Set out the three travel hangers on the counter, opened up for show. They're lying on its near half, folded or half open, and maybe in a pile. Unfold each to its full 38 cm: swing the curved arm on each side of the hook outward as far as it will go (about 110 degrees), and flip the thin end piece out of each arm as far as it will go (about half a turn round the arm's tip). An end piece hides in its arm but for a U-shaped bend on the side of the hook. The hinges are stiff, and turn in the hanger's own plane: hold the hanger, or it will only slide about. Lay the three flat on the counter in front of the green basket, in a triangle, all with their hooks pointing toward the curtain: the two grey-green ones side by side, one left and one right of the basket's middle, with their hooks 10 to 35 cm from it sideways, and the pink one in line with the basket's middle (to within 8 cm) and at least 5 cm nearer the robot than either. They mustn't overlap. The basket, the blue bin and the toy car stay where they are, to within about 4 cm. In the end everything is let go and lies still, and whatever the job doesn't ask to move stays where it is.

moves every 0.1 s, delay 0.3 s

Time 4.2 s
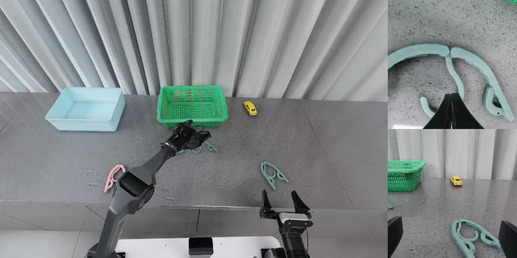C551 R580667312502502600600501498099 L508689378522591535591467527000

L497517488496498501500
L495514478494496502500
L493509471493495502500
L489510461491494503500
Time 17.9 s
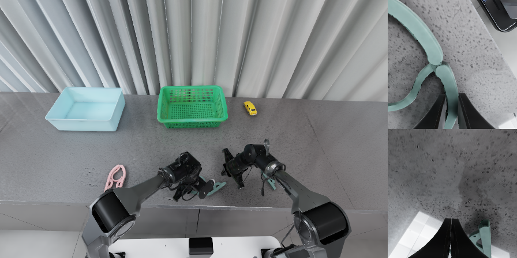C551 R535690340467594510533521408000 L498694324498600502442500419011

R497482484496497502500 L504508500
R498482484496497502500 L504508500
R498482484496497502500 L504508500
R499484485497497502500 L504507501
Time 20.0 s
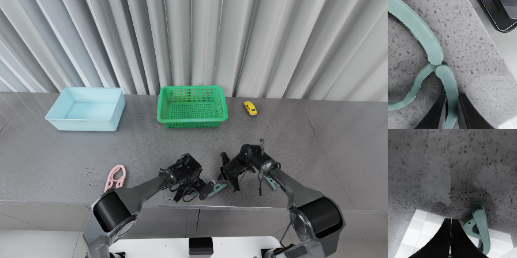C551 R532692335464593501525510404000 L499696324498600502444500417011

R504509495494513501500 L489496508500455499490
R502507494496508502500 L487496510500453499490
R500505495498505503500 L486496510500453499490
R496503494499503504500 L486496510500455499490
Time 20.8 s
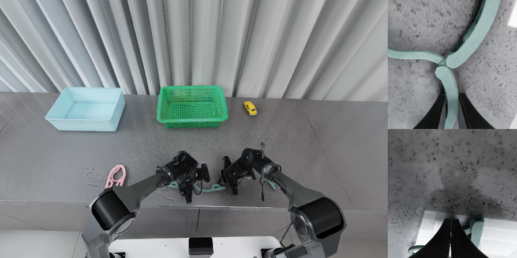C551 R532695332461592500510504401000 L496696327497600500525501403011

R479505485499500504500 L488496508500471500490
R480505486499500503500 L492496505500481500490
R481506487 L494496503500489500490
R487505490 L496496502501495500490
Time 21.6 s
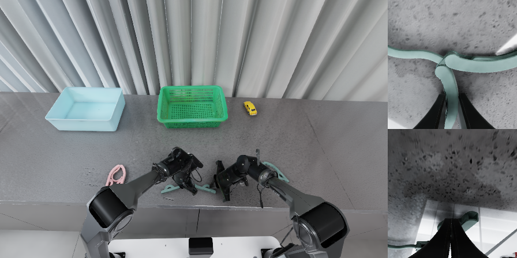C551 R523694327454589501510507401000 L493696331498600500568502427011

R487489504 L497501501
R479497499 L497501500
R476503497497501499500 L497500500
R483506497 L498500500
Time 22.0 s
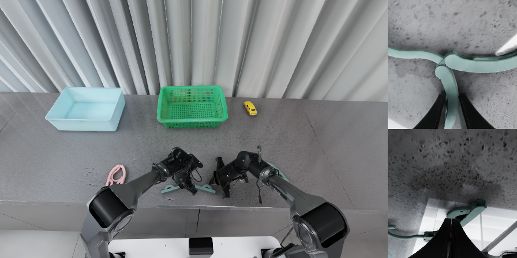C551 R522689330453588502510508401000 L492696331497600500569502427011

R492506499 L498500500
R497505501 L497500500
R499505501 L498500500
R499505501 L498501500
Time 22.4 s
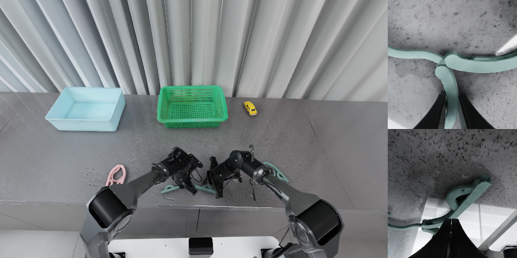C551 R515688328454589500510506401000 L492696331498600500569502427011

R499505501
R499504501
R499503501
R500501502
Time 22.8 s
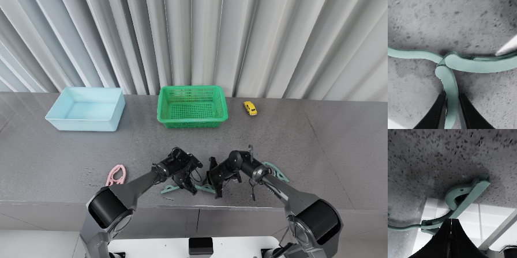C551 R515689328454589500510505401000 L492696331498600500569502428011

hold
hold
R499502501 L499500500
R497503500 L500499500
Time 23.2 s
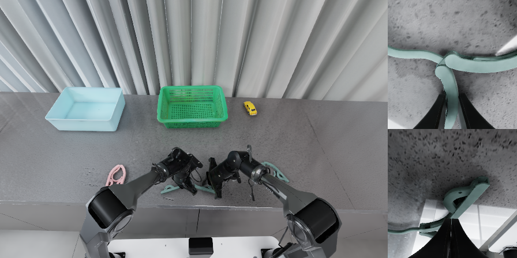C551 R515690328455589499510504401000 L492696331498600500569502428011

R496507498
R496510496
R498514496
R499516497
R506522491496499497500
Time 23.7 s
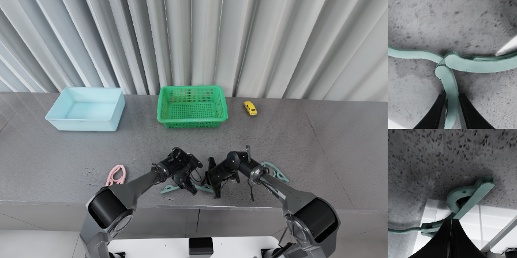C551 R514690329454589501509506401000 L492696331498600500569502428011

R512527484493498494500
R511523483493498494500
R511521484493498495500
R513521488494498495500
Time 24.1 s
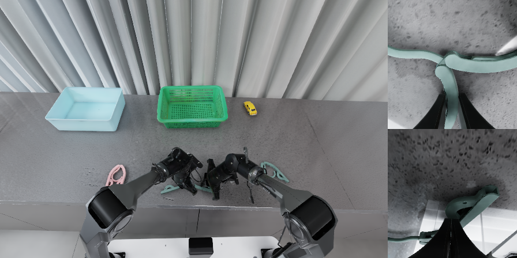C551 R514694329455589501509506401000 L492696331498600500569502428011

R516520493494499494500
R519520496494498494500
R522520499494499495500
R525520501494498495500
R527520499493497495500
R528520495493497495500
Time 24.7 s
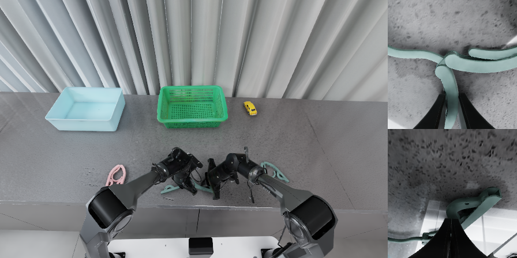C551 R515694330455589502508506401000 L492696331498600500569502428011

R528519492493497496500
R527519488492497496500
R526519485492497496500
R515507490496498499500
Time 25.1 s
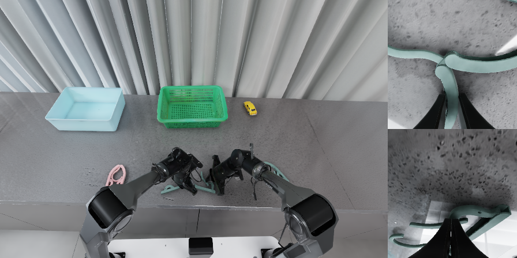C551 R520694334455589503508507401000 L492696330497600500569502428011

R505495496499499501500
R500487492
R497479488
R486478495
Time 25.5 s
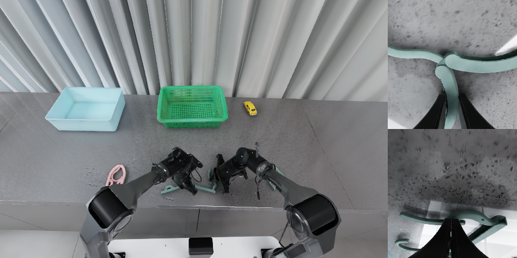C551 R524694335455589502508507401000 L492696330497600500570502428011

R476482502
R472491508
R472501510
R483512505
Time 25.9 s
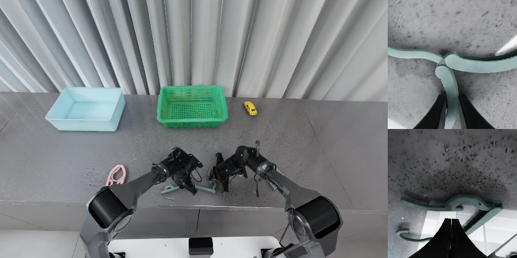C551 R521689335454589502508507401000 L492696331497600500570502428011

R493517501
R499518498
R500518498
R510512501508489498500
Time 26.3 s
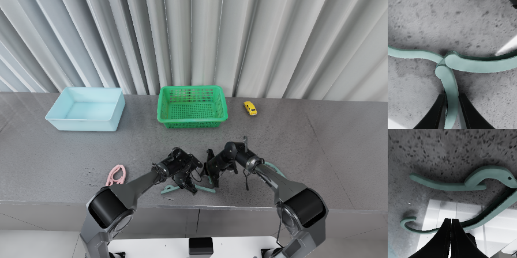C551 R513690338455589501509505401000 L492696331497600500570502428011

R521505505516479496500
R531501507523468492500
R540499507527462488500
R546500499528456484500
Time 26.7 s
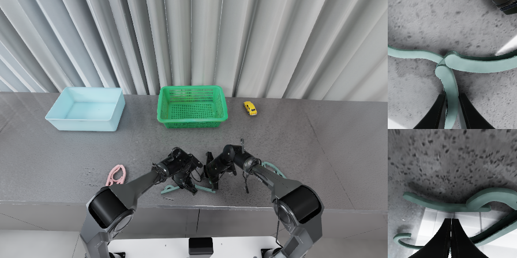C551 R514695339456590501514508401000 L492696331497600500570502428011

R550502491527452481500
R547503484524448479500
R542504481522446477500
R535504472518445477500
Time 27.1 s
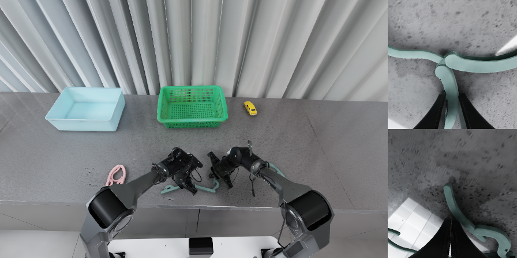C551 R525696340464593509555529422000 L492696331497600500570502428011

R530504465515445478500
R521504462511447479500
R515505463507449480500
R508506465504454482500
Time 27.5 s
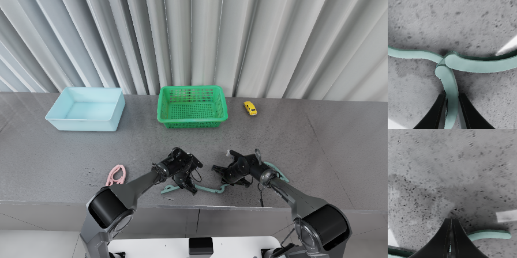C551 R537696332478597513593525473000 L492696331497600500569502428011

R505507465501458484500
R505507475499473488500
R507507482497485492500
R508508486496494494500 L499500500500496500490
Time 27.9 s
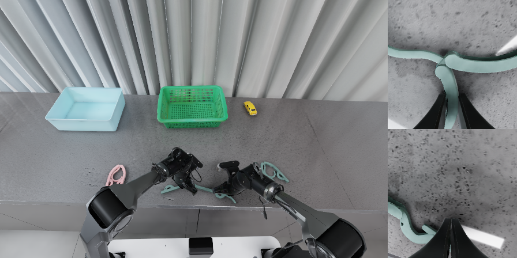C551 R539696322488598514596508528000 L492696331497600500569502427011

R509508486495497495500 L499500501500496500490
R509508486495497495500 L499500501500496500490
R509508486495498495500 L499500501500496499490
R508508487495498495500 L499500501500497499490
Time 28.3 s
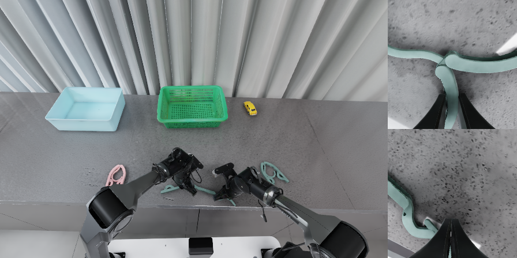C551 R539696321490598516590503543000 L492696330497600500567502426011

R507507488495499496500
R503505492497499498500
R503505493497500499500
R502505493497500499500
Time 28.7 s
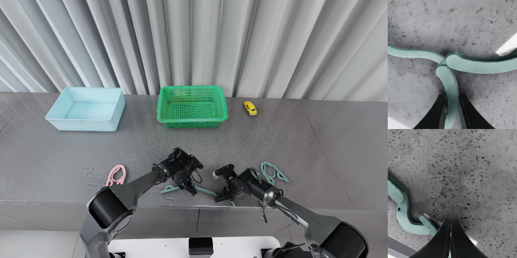C551 R540696319492599514589501545000 L492696330497600500567502426011

R502505494497500499500
R502505494497500499500
R505497498497500499500
R508490502497500499500
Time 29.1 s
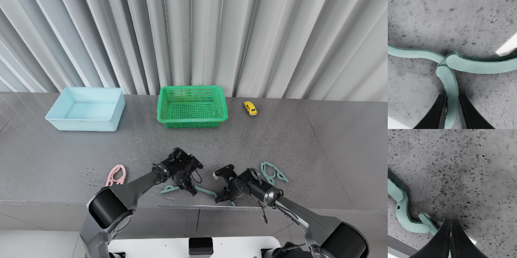C551 R540696319492599514589500545000 L492696330497600500568502426011

R510482506 L500499502500498500516
R509475512 L500499502500498500516
R504479514 L500488501502501498512
R500485515504502502500 L503477497504507497500
R498491514505502502500 L503468496506508495500
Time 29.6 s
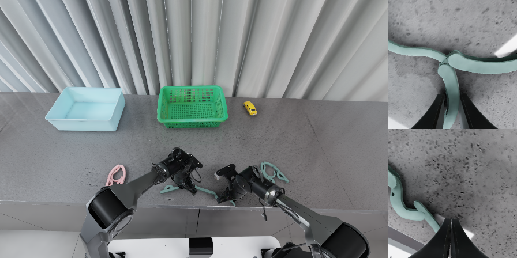C551 R543694317496600508588500547000 L492696331497600500572502431019

R497492513505502502500 L504463496507509494500
R487491515506495505540 L504473496506509496500
R477489516507488508540 L503485496503508498500
R458489517510474512534 L492493496503509497500
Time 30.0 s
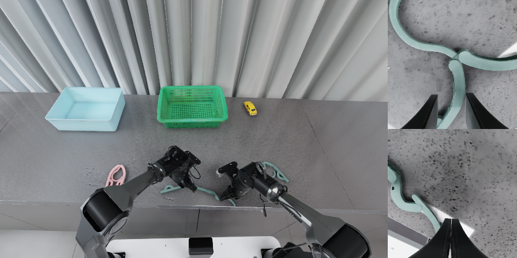C551 R545692318496600507588501547000 L491691332501600504575502433025

R441490519514464516514 L481496495504510494500
R431492522518458519500 L474499495509510488500
R428493523521456519500 L474500496514511483500
R439494522520465516500 L487503497512510487474
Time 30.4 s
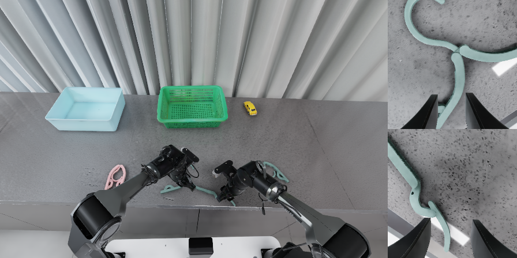C551 R538690319488599509579504561042 L489686331504600508575502433025

R450494521518474514500 L499506499508509493474
R468499518513487510500 L507507500505508497488
R480504517509495508500 L509508499503508498500
R489509515506500506500 L509505499502508499500
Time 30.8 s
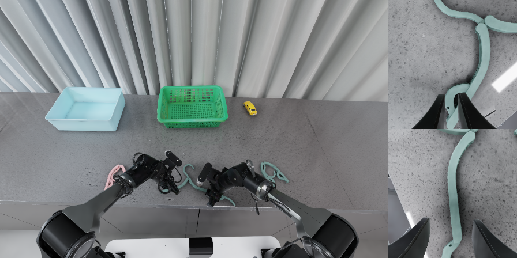C551 R519691322466593511541504591043 L479687330518597518573499432006

R493513513505502504500 L509502499502508499500
R494509513504503504500 L508500499502507499500
R494504513504504504500 L508500500502507499500
R495500512504504504493 L508500499502507499500
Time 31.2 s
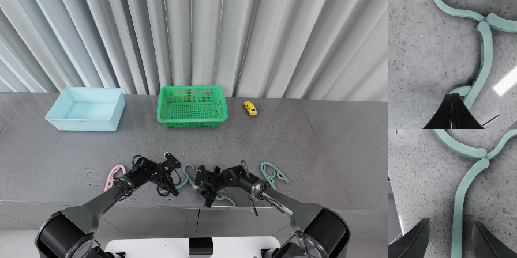C551 R514694323461591512531501595043 L479689330519596519573499431000

R496500511504504503493 L508500499502507499500
R497500511503503503484 L507500499501507500500
R498500511503503502488 L505501499501505500500
R498500511503503502485 L504501499500503500500
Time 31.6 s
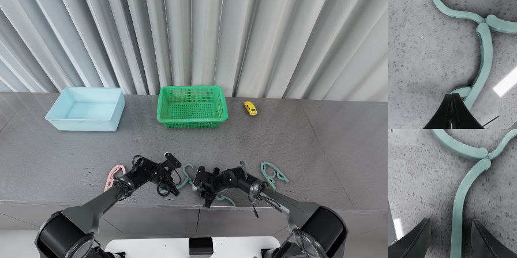C551 R513696324459590513531500595039 L479689330520596520572499431000

R498500511503503502491 L502501500
R499500510503503502489
R499500509503503501492
R500500509503503501484
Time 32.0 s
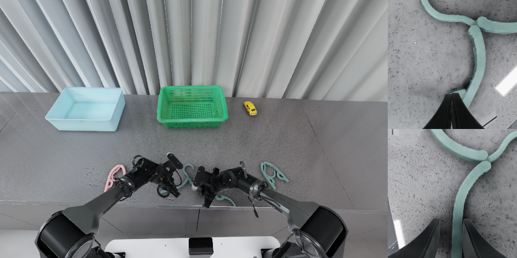C551 R513696324459590513531500595021 L481689330521596520568500427000

R500500507502502501488
R501500505501501501492
R501500503501501500492
R500500502501500500492
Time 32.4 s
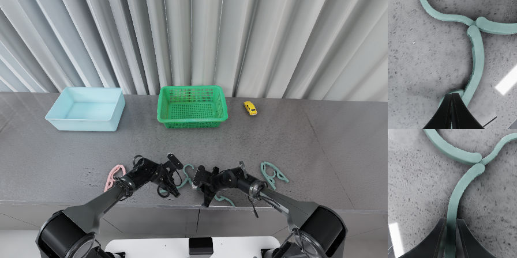C551 R512696325458589516533499594010 L481690330521596519568500427000

hold
hold
hold
hold
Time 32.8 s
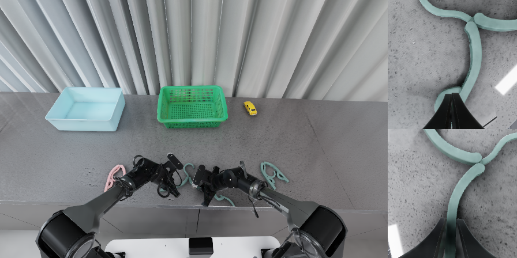C551 R512696326458589517534499594009 L481690330521596519568500427000

L502500502
R500499499 L503502503
L503506503
L503509503
L503512503
L502514502
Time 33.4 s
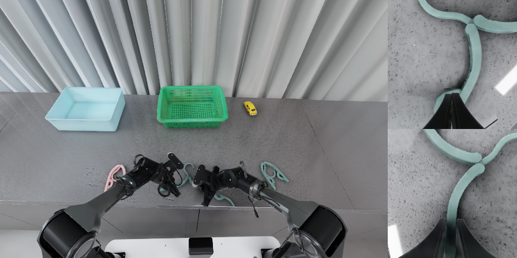C551 R512696326457589517534498594009 L481690331521596519568499427000

L495521492496500503500
L488527482492501506500
L489522483492501506500
L489520484493501506500
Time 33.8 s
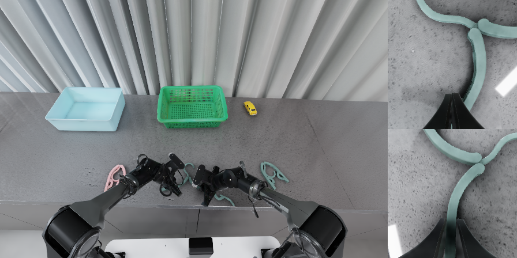C551 R512696326458589517534498594009 L482693332521596519569499427000

L487519488493501506500
L484519492493500506500
L481519495493501506500
L478519498493501505500
L474519499493501505500
L472519497492501505500
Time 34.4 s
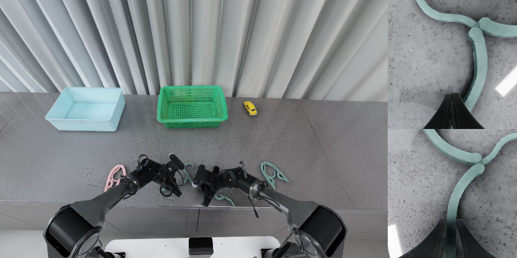C551 R512696326458589517534498594009 L482694332521596519569499427000

L471519493492501505500
L471519490491501505500
L472519486491501505500
L473519482491501504500
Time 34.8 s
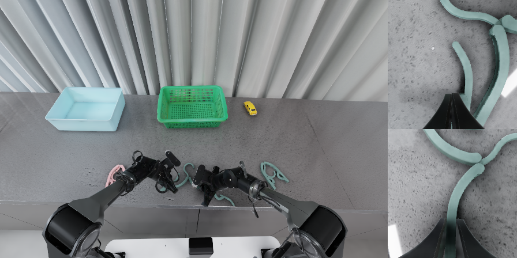C551 R512696326458589517534498594009 L478694336522596520568500427000

L484506489496501502500
L494493498501500499500
L500485497
L504478494
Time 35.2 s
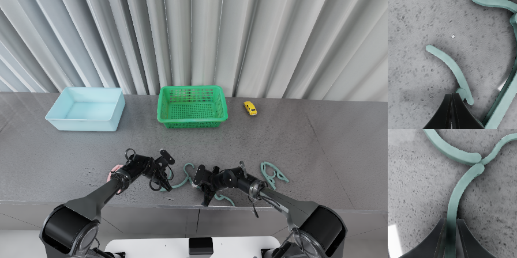C551 R512696326458589517534498594009 L472694337522596520568500427000

L518478498
L530484502
L535494505
L534503506
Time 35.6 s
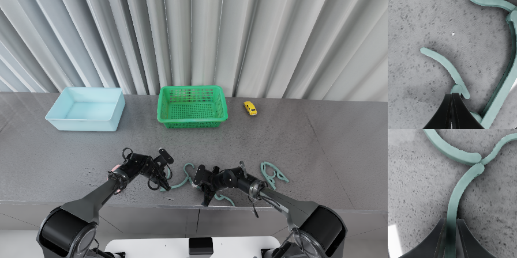C551 R512696326458589517534498594009 L473690337522596519568499427000

L521512504
L508517502
L500517502
L498517501
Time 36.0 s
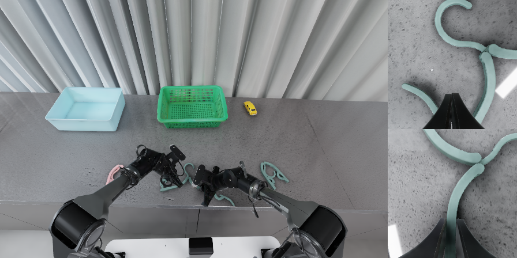C551 R512696326458589517534498594009 L484689339523596519568498427000

L488512505500498502500
L478506509499496502500
L470502511499494503500
L465500511498493503500
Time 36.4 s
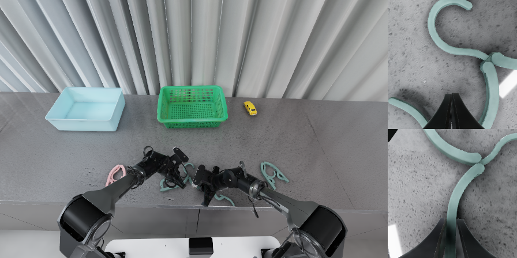C551 R512696326458589517534498594009 L486694339522596518569498427000

L463500505497492504500
L460501501496492504500
L457501492496491504500
L455501484495490504500
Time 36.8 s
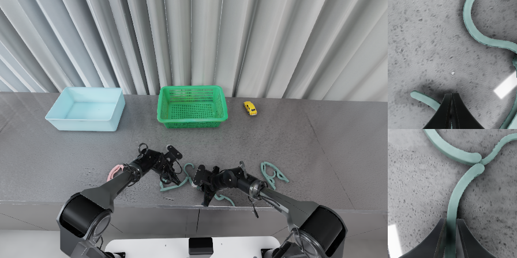C551 R512696326458589517534498594009 L479695343519596518574498432000

L457502475495490505500
L462502471495490505500
L468504466494489505500
L473505464494489504500
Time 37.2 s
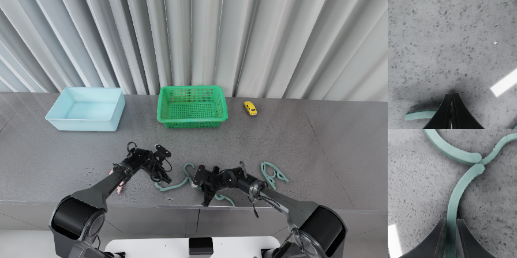C551 R512696326458589517534498594009 L467696342515597517580497440000

L480505462494490504500
L485505461494490504500
L490506462494491504500
L494506464494492504500
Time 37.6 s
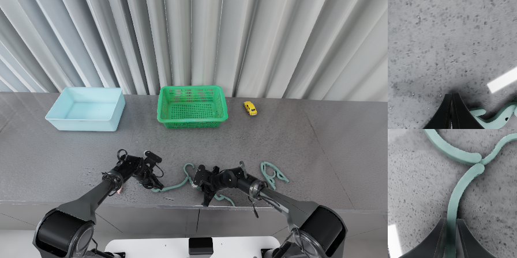C551 R512696326458589517534498594009 L459696334511598515586498450000

L496505474496495504500
L495505483496498504500
L494505488496500503500
L494506489496500503500
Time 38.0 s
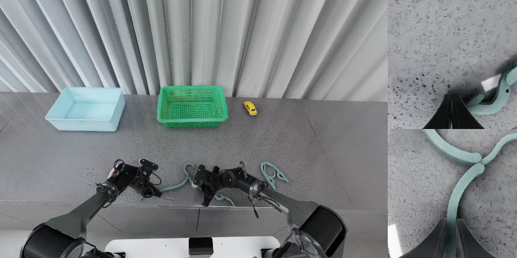C551 R512696326458589517533498594009 L457696325508599513591498459000

L494506489496500503500
L494506489496500503500
L495505491496501503500
L496505493497501502500
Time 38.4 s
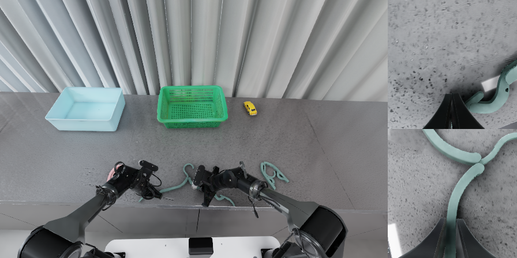C551 R512696326458589517533498594009 L457696324507599513592499460000

L497504494497500502500
L498503495
L498503495
L498503496
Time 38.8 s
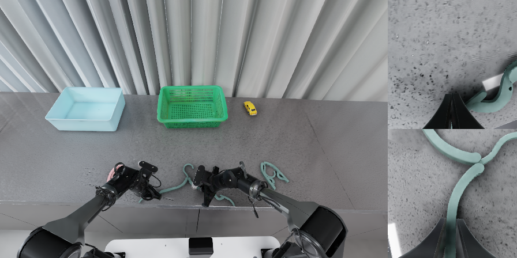C551 R512696326458589517532498595009 L457696323506599513592499460000

L498503496
L496495501
L494487505
L492480510
L492475518
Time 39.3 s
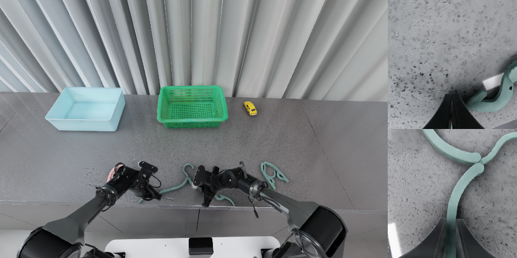C551 R512696326458589517532498595009 L456696323506599513592500460000

R500488501 L491471528508493495500
R499476500 L489469535513486491500
R508468505 L490471535517480488500
R516463511 L493471534519477486500
